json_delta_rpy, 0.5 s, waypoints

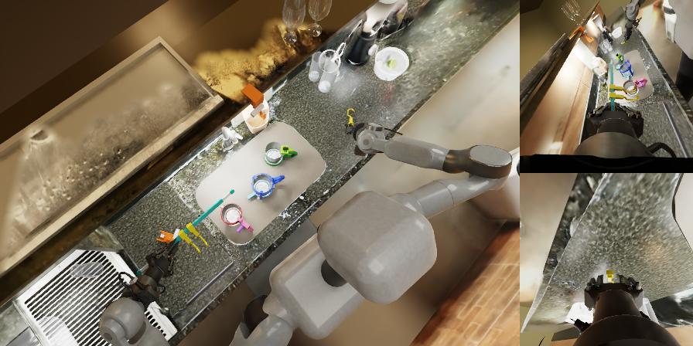R 345 -572 29, 41 -42 -81, 71 70 0, 43. L 350 309 290, 43 -62 -66, -86 -7 -50, 12. Camera 132 133 1272, 23 -18 -96, -62 -79 0

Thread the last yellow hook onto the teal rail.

{"right": {"position": {"x": 5.6, "y": -5.7, "z": -11.8}, "rotation": {"roll": 0.0, "pitch": 0.1, "yaw": 0.1}, "grip": 0.49}, "left": {"position": {"x": 0.1, "y": -0.1, "z": 0.2}, "grip": 0.00}}
